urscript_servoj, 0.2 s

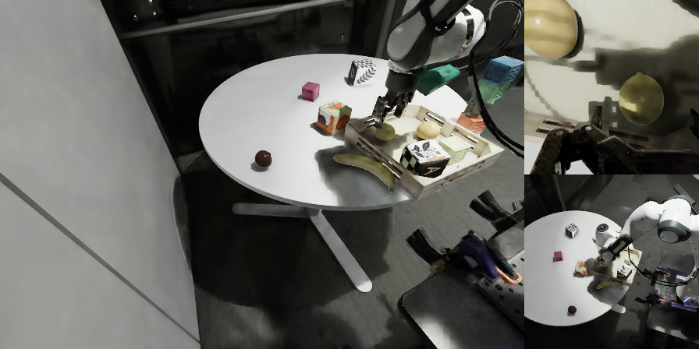R joints -2 32 -3 -119 5 151 -18, 579 -58 62, 0 0 -100, -16 99 0, 86. Camera 139 529 521, 66 -25 -71, -43 -90 -7
servoj([-0.0420, 0.5644, -0.0487, -2.0791, 0.0931, 2.6317, -0.3078])
rq_move(0)

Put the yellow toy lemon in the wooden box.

servoj([-0.0234, 0.4516, -0.0696, -2.0983, 0.0688, 2.5278, -0.2842])
